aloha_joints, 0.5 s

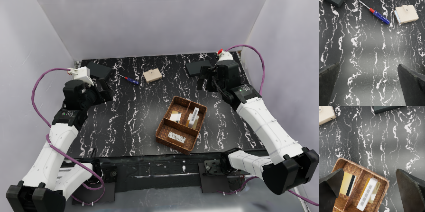R joints 17 63 60 -31 11 16, 325 -230 256, 84 5 -53, -2 -99 -12, 82. L joints -9 54 47 -18 0 -16, 317 252 231, 89 -13 -44, -1 -97 26, 91. Camera -153 11 868, 51 -2 -86, -6 -100 -1
[-0.149, 0.943, 0.818, -0.317, -0.006, -0.282, 1.00, 0.292, 1.094, 1.049, -0.533, 0.188, 0.286, 0.90]

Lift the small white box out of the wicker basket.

[-0.149, 0.943, 0.818, -0.317, -0.006, -0.282, 1.00, 0.473, 1.273, 1.085, -0.854, 0.391, 0.698, 0.65]
